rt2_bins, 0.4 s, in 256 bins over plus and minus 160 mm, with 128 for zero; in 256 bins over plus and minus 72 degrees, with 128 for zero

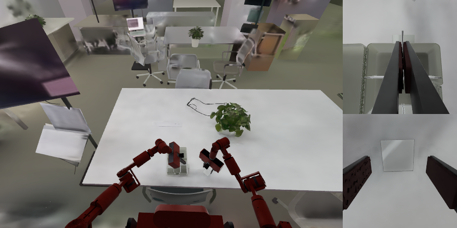R 471 -221 51, 1 0 -100, 70 72 1, 61. L 497 -46 91, 1 -56 -83, -100 -1 0, 1. Camera -63 16 1156, 71 3 -71, 3 -100 -1

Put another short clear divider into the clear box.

0 128 128 128 128 128 128 91 127 128 115 128 128 128 255
